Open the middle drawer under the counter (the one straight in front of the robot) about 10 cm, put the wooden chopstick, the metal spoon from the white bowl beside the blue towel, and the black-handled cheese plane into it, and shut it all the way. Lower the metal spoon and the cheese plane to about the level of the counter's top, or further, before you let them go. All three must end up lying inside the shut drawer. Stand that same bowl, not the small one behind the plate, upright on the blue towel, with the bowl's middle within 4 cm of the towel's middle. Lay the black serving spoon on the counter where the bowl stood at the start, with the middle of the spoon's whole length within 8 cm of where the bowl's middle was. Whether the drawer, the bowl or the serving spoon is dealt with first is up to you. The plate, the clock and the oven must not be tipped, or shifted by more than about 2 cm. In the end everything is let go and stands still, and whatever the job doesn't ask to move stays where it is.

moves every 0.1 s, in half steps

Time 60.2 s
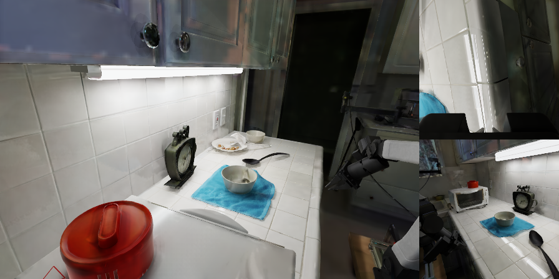C520 R621610426465578552562560449012

R459472666510532485508
R452480669517536489514
R447482673520538494508
R445486672523542498510
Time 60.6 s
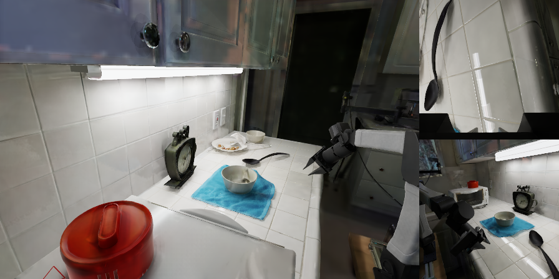C520 R612606448474577558560560447028

R443486673525544502500
R444486671527546506500
R443484668528548509500
R436490657525540514500
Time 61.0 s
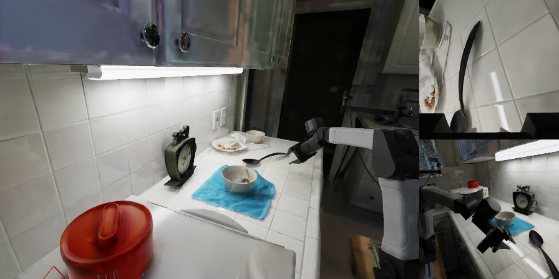C520 R600605473485570570550567445032

R427496646523532515500
R444512616516522513500
R464528591509516508500
R488528554504512505500
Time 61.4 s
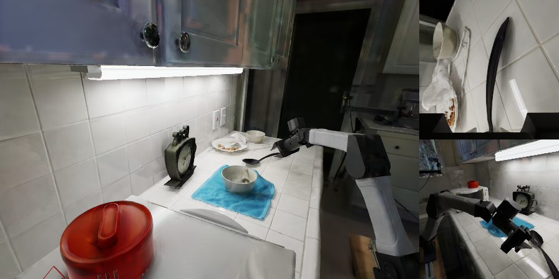C520 R588606493487562578541575447032

R500520529502510501500
R505512510500506500500
R502506508
R502506508
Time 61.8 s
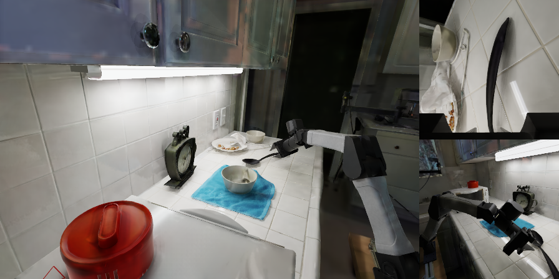C520 R588607496488561578539575447032

R503508507
R501512506
R501514506
R501510503
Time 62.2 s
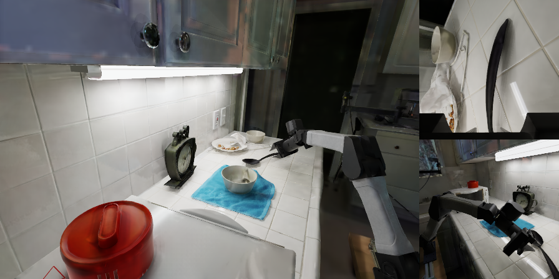C520 R588608496490562578538575446032

R499506502
hold
R498496499
hold
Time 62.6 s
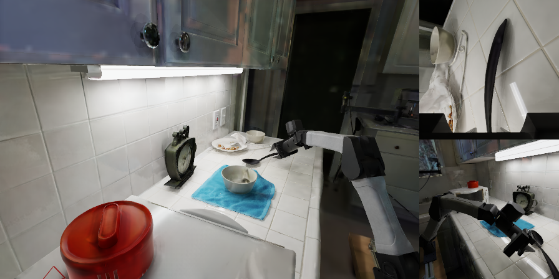C520 R588609497490561578538575446032

hold
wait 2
R500514519502502501500
R498526539504502501500
R498536551
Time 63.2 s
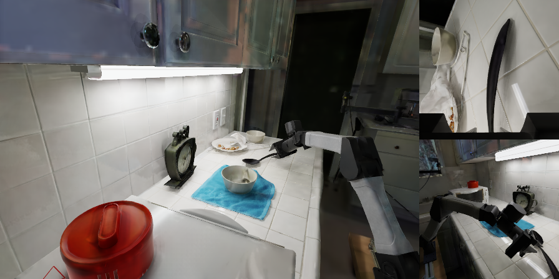C520 R588610500490560579538576447032

R499542552
R503534540502502501500
R504520534
R506506523
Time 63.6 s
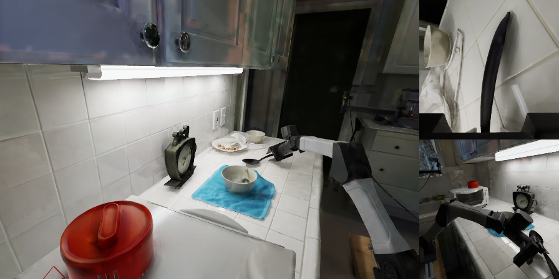C520 R587616505490560579538576447032

R508498517
R511498509
R510500507
R510500507
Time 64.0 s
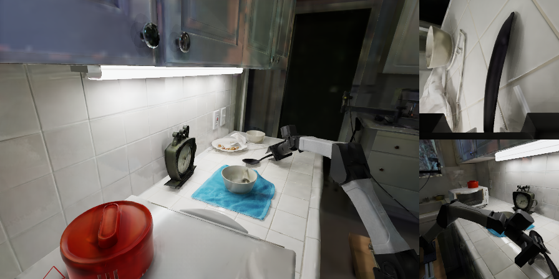C520 R586616506490559580537577448032

R510500507
R510502507
R508506503
R503508499
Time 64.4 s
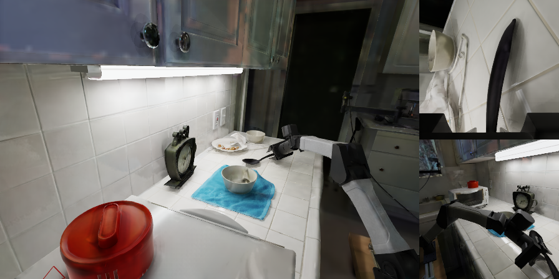C520 R588615508490558581537578449032

R498508496
R498506496
R498506496
R498504496
R498506496
R498506496
R498506496
R498506496
R498504496
R498504496
R498504496
R499504497
R499504497
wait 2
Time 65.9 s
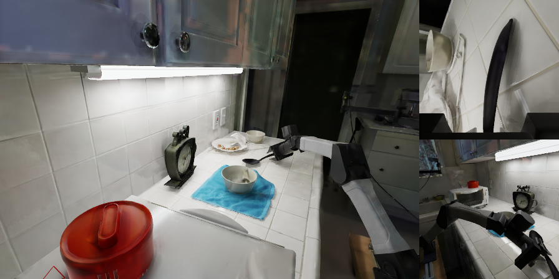C520 R588616507491559580537577448032

hold
hold
hold
R500498500502500501468
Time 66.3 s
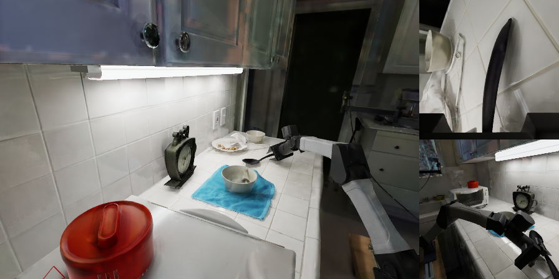C520 R588617507491559580537577447025

R500496500502500501468
R499494502503500499482
R501498498499500497494
R501498498499500497494
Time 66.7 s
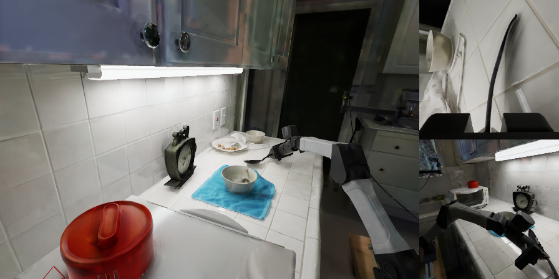C520 R588616508490558581536578448006

R503498499498500499494
R503490488495500497494
R504482476489502495494
R496450476495500497494
R493418481503500499494
R489418488506500502494
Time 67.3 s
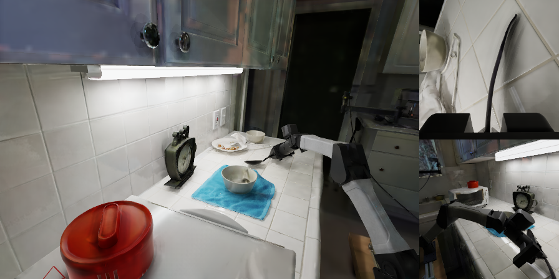C520 R589616505492563577537574444006

R488418497512498503494
R489422502514498504494
R492428505516500505494
R493428507516500505494
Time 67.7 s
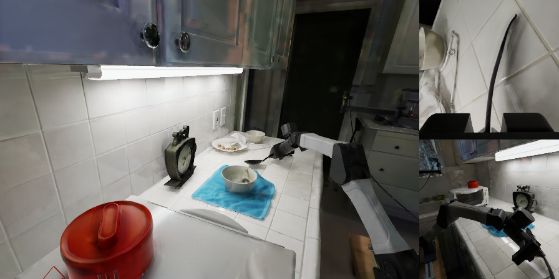C520 R588615504492565576538572442006

R492424509517500506494
R492428509516500505494
R493440507514500504494
R495464504509500504494
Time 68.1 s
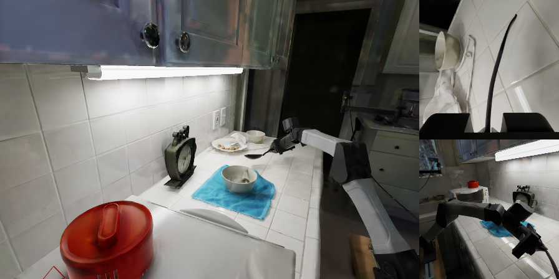C520 R588606505491559580537577447006

R496494502
R499516504
R501528503
R501528503
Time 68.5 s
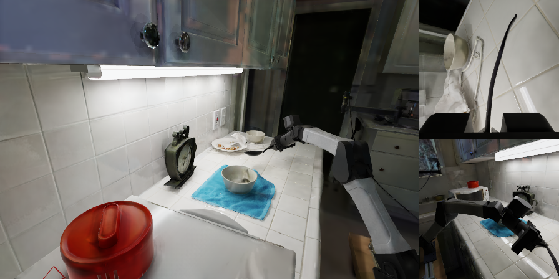C520 R587603505491557582536578449006

R501528503
R502528501
R502526501
R502524501
